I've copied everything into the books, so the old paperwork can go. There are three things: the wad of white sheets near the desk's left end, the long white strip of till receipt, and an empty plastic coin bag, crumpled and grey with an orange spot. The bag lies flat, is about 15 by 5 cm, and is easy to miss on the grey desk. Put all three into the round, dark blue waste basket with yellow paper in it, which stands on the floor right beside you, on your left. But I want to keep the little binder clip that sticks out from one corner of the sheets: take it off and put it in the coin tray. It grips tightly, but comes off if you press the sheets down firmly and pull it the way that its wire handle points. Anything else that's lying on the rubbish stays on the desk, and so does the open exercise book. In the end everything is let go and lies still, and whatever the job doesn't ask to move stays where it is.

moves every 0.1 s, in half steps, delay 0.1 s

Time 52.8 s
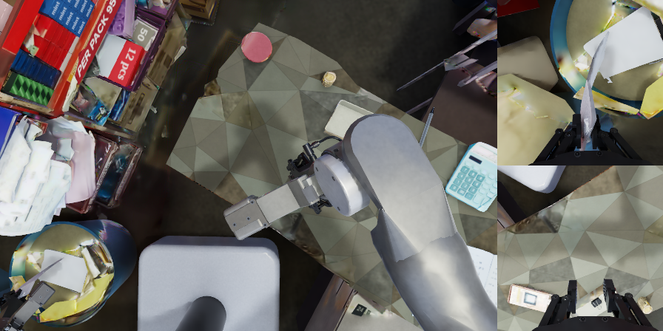C587 R514655244485599492452500587029e557567181 L329758170465590528555544429010e349636100

L514568486507496506490
L520566484506498504490
L525564476504498505490
L529560474
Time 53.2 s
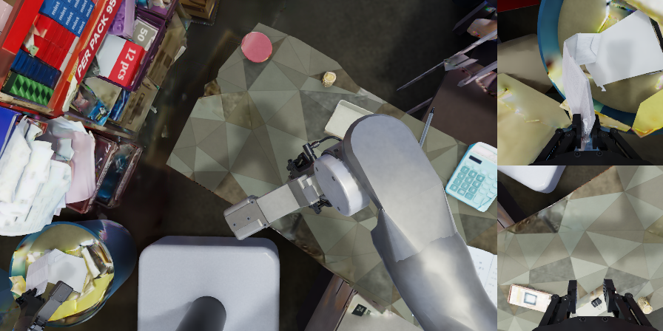C587 R514655244485599492452500587029e557567181 L331771166460586531554550432010e359645103

L531560474501500502490
L527558475503500503490
L529560474503498503490
L528560472501498504490
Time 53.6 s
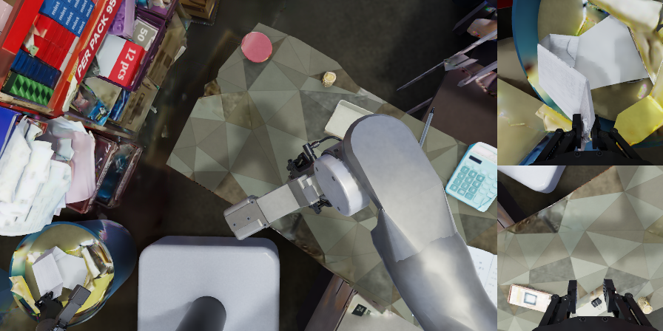C587 R514655244485599492452500587029e557567181 L337783160457585532554552434010e368653107

L528558477
L526556478501500504490
L515532490503500503540
L507510502500500500540
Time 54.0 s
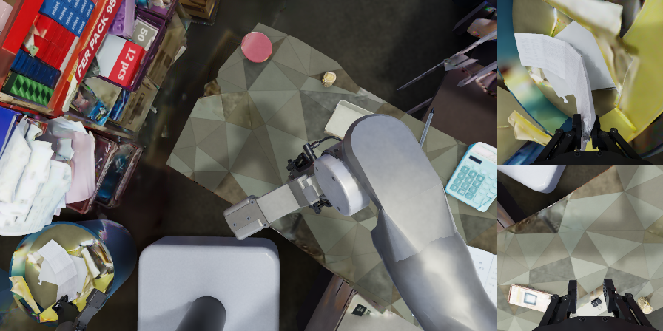C587 R514655244485599492452500587029e557567181 L342794154455583533553555435014e377660116

L498500507500500500532
L498498507500500500513
L498498505
L498498505
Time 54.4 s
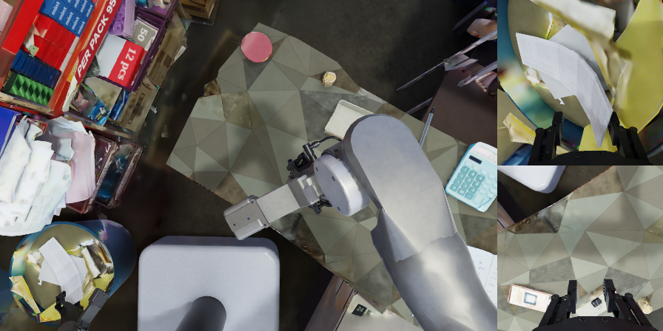C587 R514655244485599492452500587029e557567181 L342795154455583533553554435049e378660118

hold
hold
L503470497
L508442493
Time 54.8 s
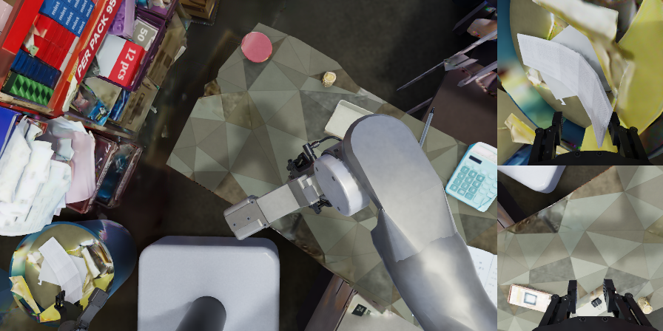C587 R514655244485599492452500587029e557567181 L342794155455583533553554435049e377659117

L507458489
L506460493500502494500
L504452500499502492500
L499450498499500492500
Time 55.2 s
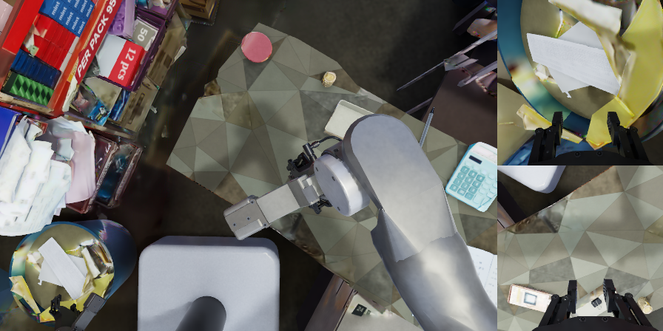C587 R514655244485599492452500587029e557567181 L344784154457584533554553434049e372653105

L504460499499500492500
L500470500
L500478500500500496500
L500480500500500494500
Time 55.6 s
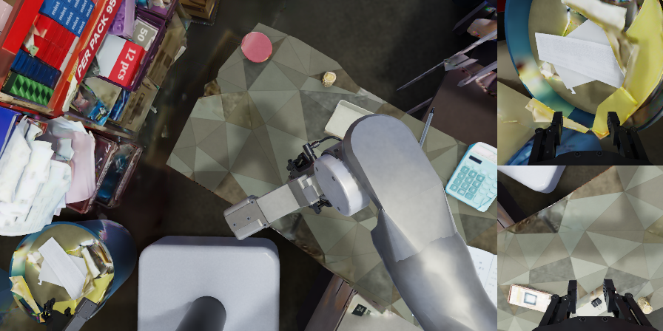C587 R514655244485599492452500587029e557567181 L344777154462586533556550434049e366647098

L498480501498500494500
L498484501499500496500
L499484503500500496500
L498486501500500494500
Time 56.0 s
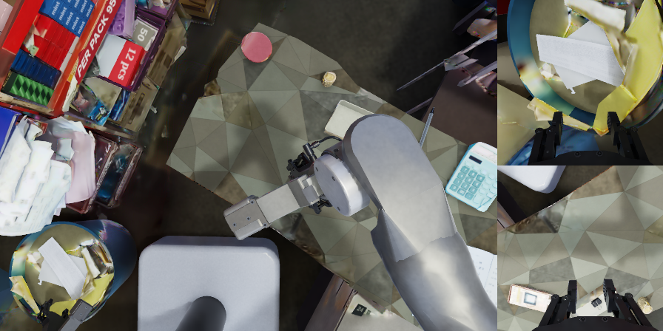C587 R514655244485599492452500587029e557567181 L345774154465588532557547433049e363643096

L498484501
L498490501
hold
hold
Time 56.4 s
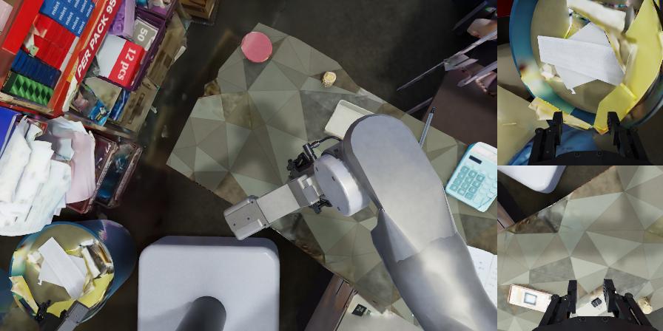C587 R514655244485599492452500587029e557567181 L345771155467589533558546433049e362641095

hold
hold
hold
hold
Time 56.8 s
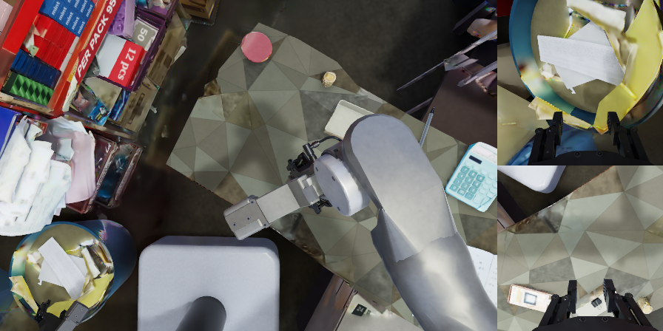C587 R514655244485599492452500587029e557567181 L345771154467589532558546433049e362641095

hold
hold
hold
hold
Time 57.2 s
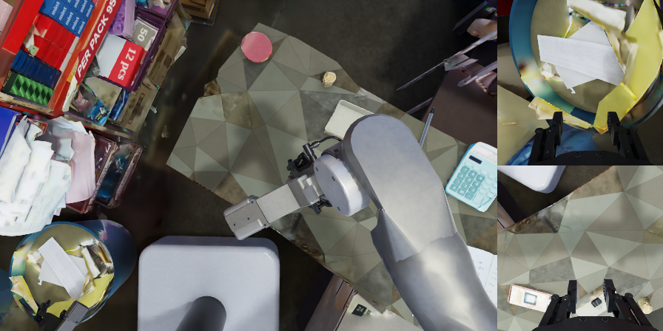C587 R514655244485599492452500587029e557567181 L344771154467589532558546433049e362641095

hold
hold
hold
hold
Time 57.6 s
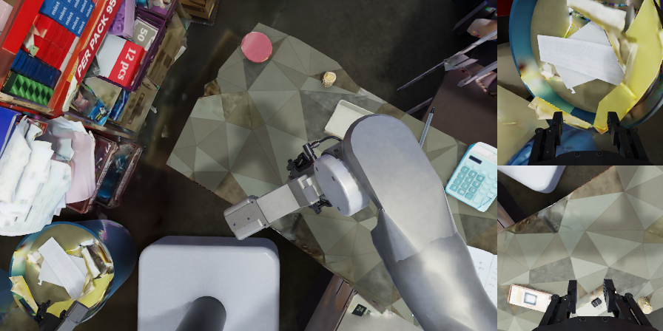C587 R514655244485599492452500587029e557567181 L344771154467589532558546433049e362641095

done
